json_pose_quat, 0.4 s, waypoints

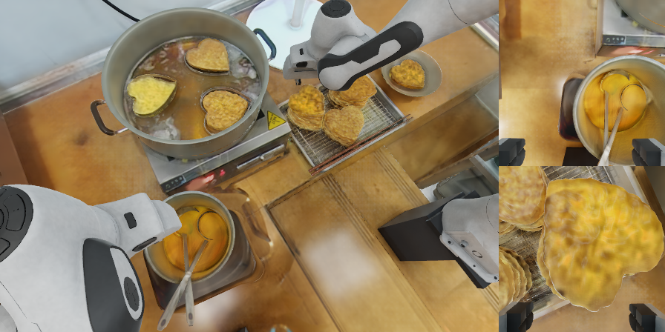R 605 -261 133, -1 0 -100, 44 90 0, 73. L 329 370 429, -1 2 -100, 0 -100 -2, 78. Camera 212 206 928, 28 -16 -95, -50 -87 0
{"right": {"position": [0.605, -0.261, 0.133], "rotation": [0.004, -0.228, -0.974, 0.000], "gripper": 0.073}, "left": {"position": [0.329, 0.370, 0.429], "rotation": [0.010, -1.000, 0.000, 0.007], "gripper": 0.078}}

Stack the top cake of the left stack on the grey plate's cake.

{"right": {"position": [0.604, -0.256, 0.109], "rotation": [0.002, -0.244, -0.970, 0.001], "gripper": 0.076}}
